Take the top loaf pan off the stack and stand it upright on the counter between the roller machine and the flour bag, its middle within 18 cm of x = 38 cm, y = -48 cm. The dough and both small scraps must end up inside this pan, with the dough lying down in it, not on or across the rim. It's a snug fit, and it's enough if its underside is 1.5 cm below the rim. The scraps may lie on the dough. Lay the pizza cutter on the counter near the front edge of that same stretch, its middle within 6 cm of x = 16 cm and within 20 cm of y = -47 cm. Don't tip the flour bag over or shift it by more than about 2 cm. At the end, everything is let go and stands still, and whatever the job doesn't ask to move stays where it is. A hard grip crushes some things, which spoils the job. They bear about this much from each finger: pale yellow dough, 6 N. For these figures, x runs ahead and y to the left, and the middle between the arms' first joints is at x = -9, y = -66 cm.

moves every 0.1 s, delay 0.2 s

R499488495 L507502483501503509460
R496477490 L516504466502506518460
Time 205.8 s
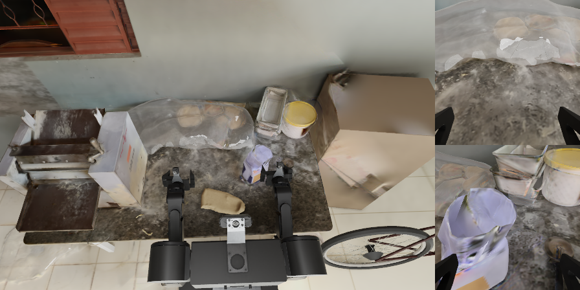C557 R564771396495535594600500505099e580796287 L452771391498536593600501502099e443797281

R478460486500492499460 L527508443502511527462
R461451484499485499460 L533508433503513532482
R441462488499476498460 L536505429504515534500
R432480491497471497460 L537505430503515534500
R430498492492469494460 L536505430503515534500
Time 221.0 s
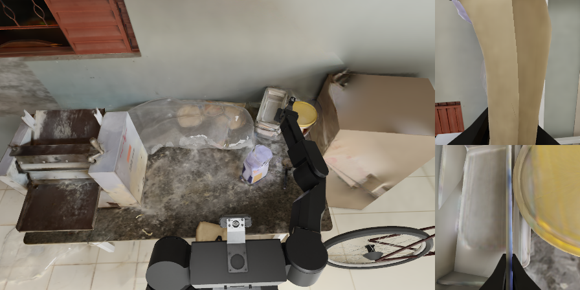C557 R584766468503581559593520469005e596720364 L499806322520508598497600492027e426780236

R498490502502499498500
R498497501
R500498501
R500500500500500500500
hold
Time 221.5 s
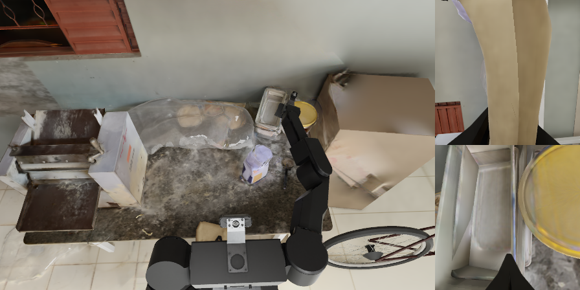C557 R584758469503578562593521470000e598717364 L499806322520508598497600492027e426780236

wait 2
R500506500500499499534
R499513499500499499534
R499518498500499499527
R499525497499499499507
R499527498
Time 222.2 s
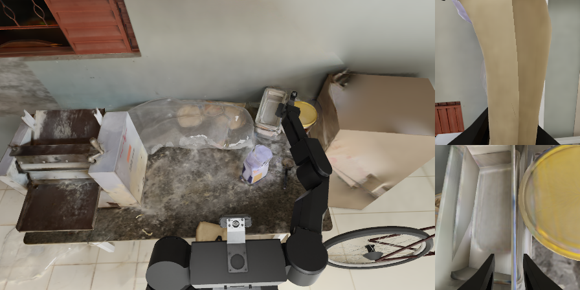C557 R584757469503578563593521471027e598717364 L499806322520508598497600492027e426780236

R500526500
R500527501
R499530500
R500521499498501501466
R501513498498501501466
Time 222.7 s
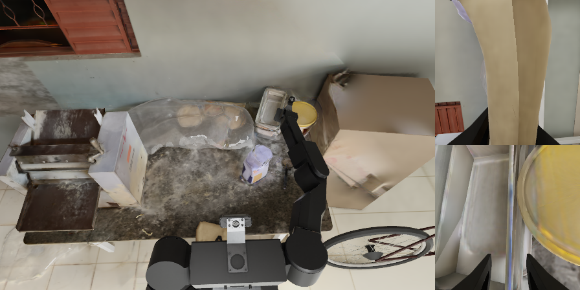C557 R584767469503577564594519473034e596721364 L499806322520508598497600492027e426780236

R500506499499501501481
R500505499
R499505499
R499505499
R499495498
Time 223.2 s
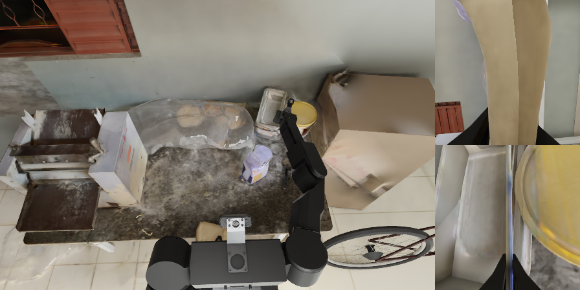C557 R584771470503578563594519472005e595723364 L499806322520508598497600492027e426780236

R499486498
R499475499
R498467500
R500460502503499499496
R501456504505498499496
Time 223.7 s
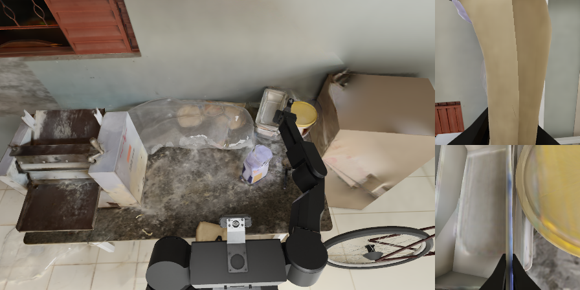C557 R583770468503580560593519470005e595722364 L499806322520508598497600492027e426780236

R499464505505498499496
R499474505504499499496
R500483504503499499496
R500485504503499498496
R500484504503499499496
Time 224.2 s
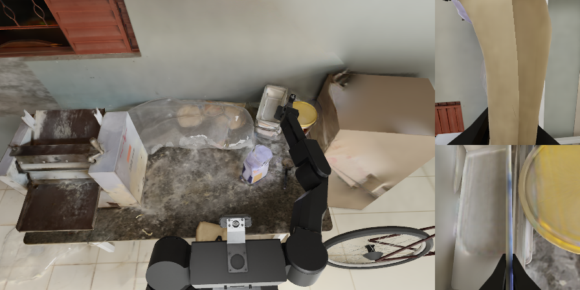C557 R583762468502580560593520470005e597719364 L499806322520508598497600492027e426780236

R500484504503499499496
R500485503
R501490502
R502496501
hold
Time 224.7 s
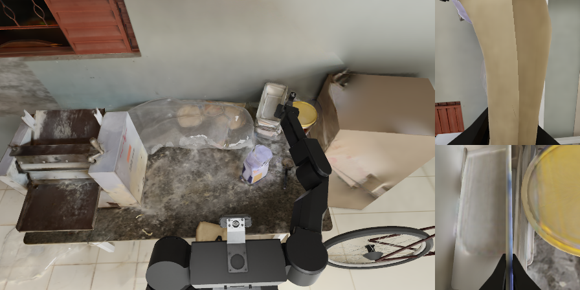C557 R583759468502579562594520471005e597718364 L499806322520508598497600492027e426780236

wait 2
R493492494500496500496
R485484488500491500496
R468473478501482500496
R453469471501476501496
R439473466502473501496
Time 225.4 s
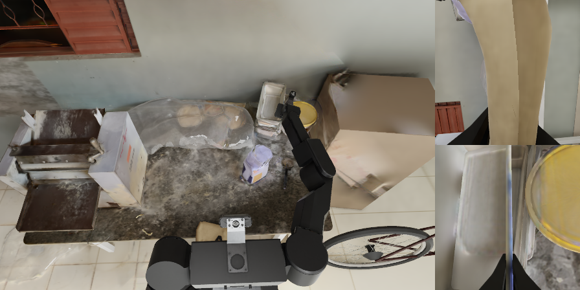C557 R581754465498579561596520478005e602717362 L499806322520508598497600492027e426780236

R433481463501472502496
R430494461500471502496
R433504460499473502496e501520496
R436513459498475502496e497524498
R436514460499475503496
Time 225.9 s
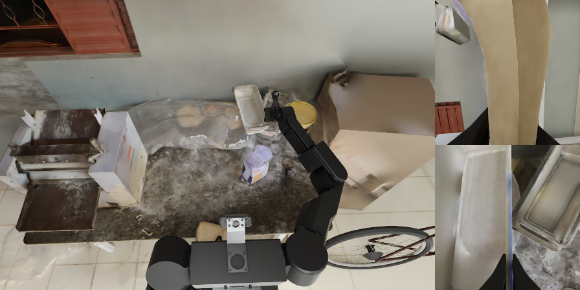C557 R555742449471577557596519522005e610717358 L499806322520508598497600492027e426780236

R433512461499474502496
R430512461499473503496
R430522462498473503496
R434532463496474502496
R438538465496475501496e470527509
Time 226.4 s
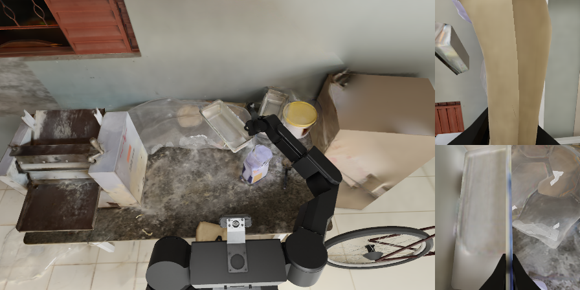C557 R528745432450576541578519560005e606723359 L499806322520508598497600492027e426780236

R439539468496476502496e466528510
R443542472496478502496
R448543476496480501496
R457554480496483500496
R463564482496486500496
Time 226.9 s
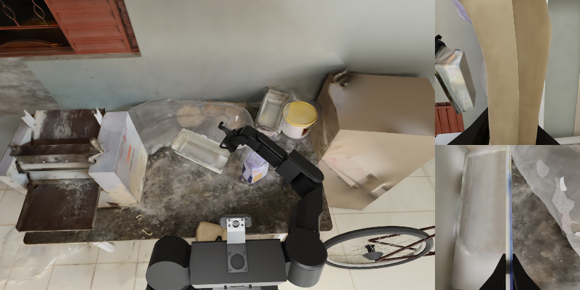C557 R499759415436576514543519588005e593732363 L499806322520508598497600492027e426780236

R481573489495494500496e474535495
R494576494495500499496e481537490
R499559496494503501496
R499540498495502501496
R496523498
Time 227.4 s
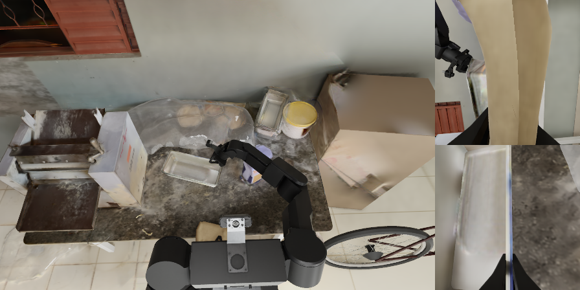C557 R488786410435576503527520594005e581742363 L499806322520508598497600492027e426780236

R494518495
R494514493498500500530
R495512493497500500530
R495511492497500500523
R495511492497500500505
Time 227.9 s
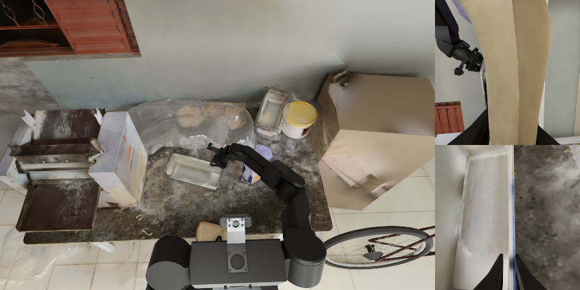C557 R488793411435576503528520594020e579745362 L499806322520508598497600492027e426780236

R496511492
R496511492
R497509494
R499506497
R500503499
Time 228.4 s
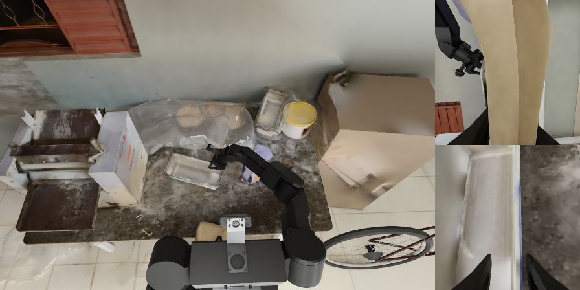C557 R487794410435576502527521594033e578746362 L499806322520508598497600492027e426780236

hold
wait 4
R502486503 L500490500
R503473507 L500479499
R510448512501503501500 L498464505498500500500
R517427517503507500500 L496451511498500499500
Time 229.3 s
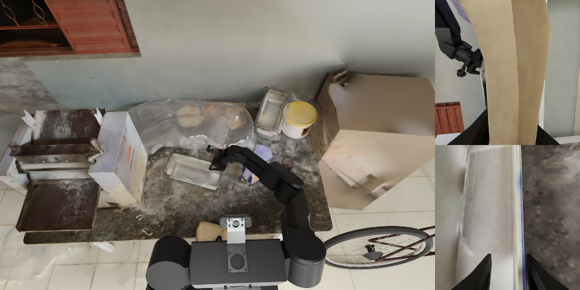C557 R488796409436577500529524593033e579746362 L499806322520510597496599491027e426780235

R535423514504513499500 L491437526499500497500
R548432507503518497500 L486434537498499497500
R556446497501520496500e550491483 L482435546499499498500
R556449493501521496500e546489482 L481434553500499497500
R557457490502521496500 L478443556500498497500
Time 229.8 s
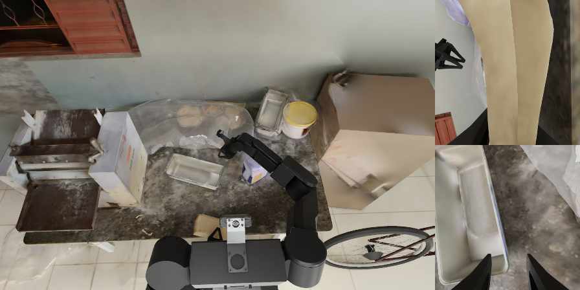C557 R501774415442581511550524583033e590739361 L497795328521526594489597476027e425779235

R563469488502521494500 L476451557501498498500
R568478489502522494500 L472464558501498500500e510522565
R568484488502522494500e545478473 L471471558500499500500e504515567
R568491486501522493500e542475472 L470478557499499502500
R569494484499521491500 L471483558498498501500
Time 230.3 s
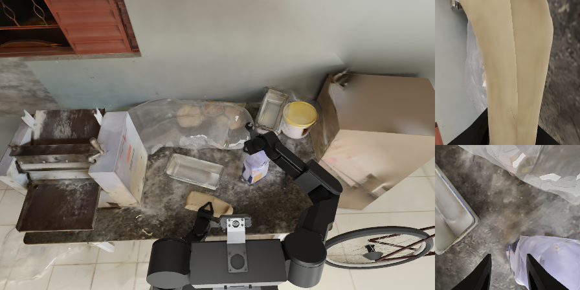C557 R536759413462587531585520549033e613734351 L486781355523541589488591461027e432792262

R566493485500521492522 L473491558496499502500
R566498487501522492522 L472494558495498503500
R565512484499522493513e527481471 L472494557494499503500
R563523482498523493500e523485473 L471494557494499503500e475477557
R554540480496520493500 L471495552495499503500e471474548
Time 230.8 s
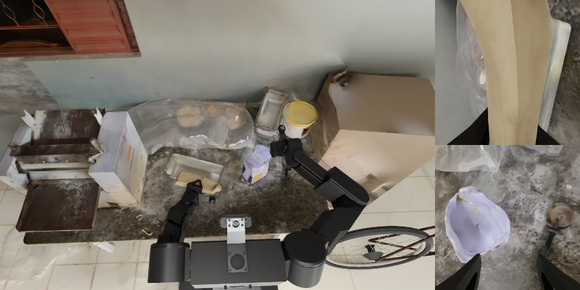C557 R571759408488591540599510507054e630727338 L474777381522550583485586452027e431792291

R542548485498516494500 L470498546495498504500
R523563488497510496500 L483500526497498502500
R510567495499506497500 L493498511
R500556499499503499500 L498497501
R494542500 L498497501e490494501
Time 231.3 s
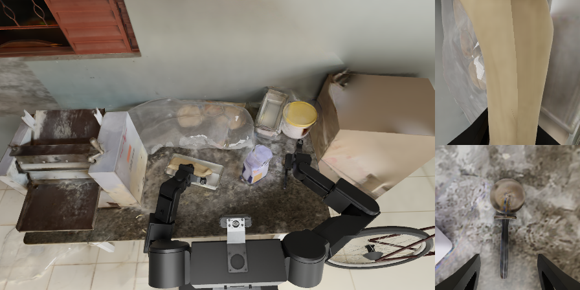C557 R591779402507592538598501479055e636729329 L464776399521558579483581444027e423784310

R499516504 L498496501e490494501
R502503502 L495499501
R502497503 L499497502
R502496502 L500496501
R502496502 L500496501
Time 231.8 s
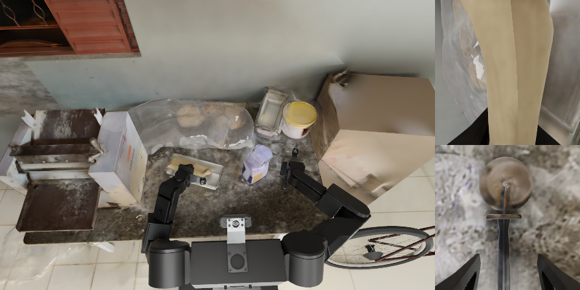C557 R591797401509593536597500477055e632739329 L464776399521558579482581444027e421783310

R502496502 L501497501
R501497502 L499498501
R501498502
R500498501
R501498501
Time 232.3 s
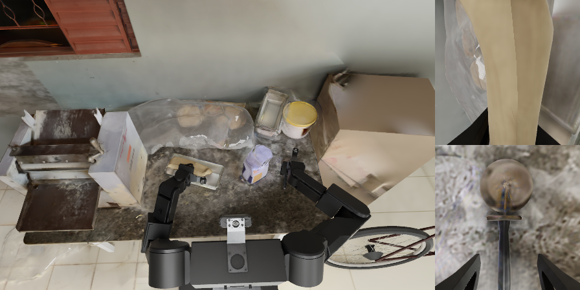C557 R591797402509593537597500477055e632739329 L464775399521557579483582445027e421783310

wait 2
L501506503496500502500
L503512506492500503500
L507519512488500504500
L512525513484500504500
L513527513484500503500
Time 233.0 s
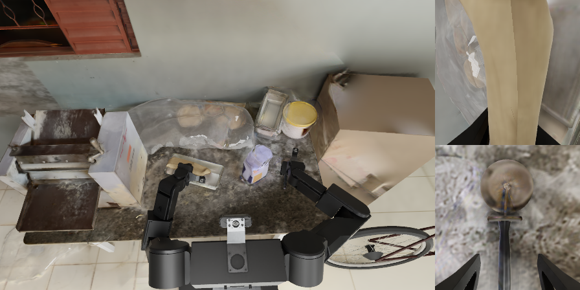C557 R591797402509593537597500477055e632739329 L462778401517563575480577440027e421781313

L510526513486500503500e505489522
L505527508488501503500
L501527507490500504500
L498524503494499504500
L500519502496500502500
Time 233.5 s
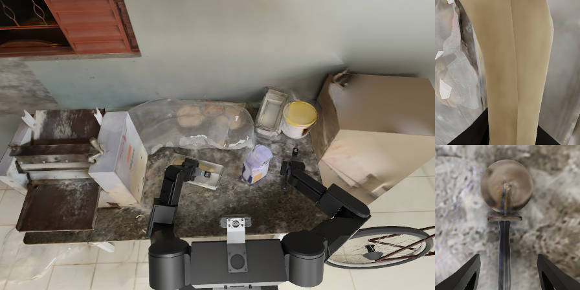C557 R591797402509593537597500477055e632739329 L467789406516579559477561424027e426778324

L501511499e491495501
L498506499e492496500
L497503500
hold
hold
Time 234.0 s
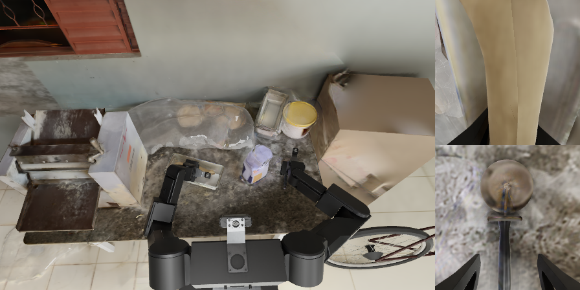C557 R591797402509593537597500477055e632739329 L467795406514582555476557421027e423776325

L502501499
hold
hold
L501502500500500500511
L500503500500500500511
L500503498500500500506
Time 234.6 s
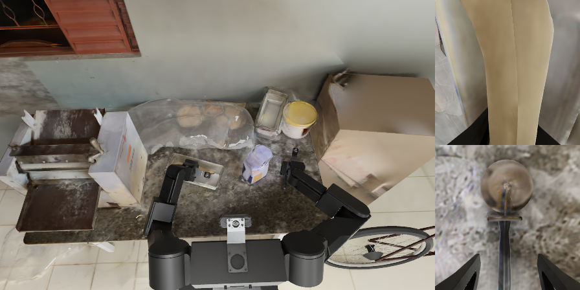C557 R591797402509593537597500477055e632739329 L466795407513582556476557421029e423776325

L499505495
L497504488e487498492
L495502481e485500488
L489500479
L494498477
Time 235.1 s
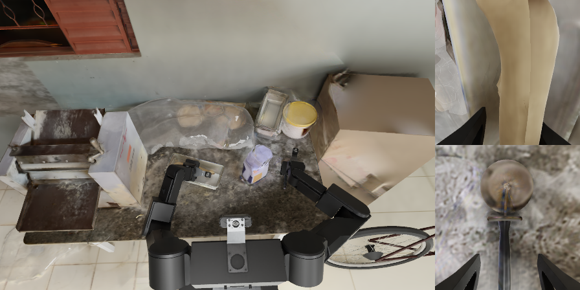C557 R591797402509593537597500477055e632739329 L467793406514581557477558422037e422776324

L497489478
L500481479e490499493
L496468479
L487461476
L476468468505485495492e449478474
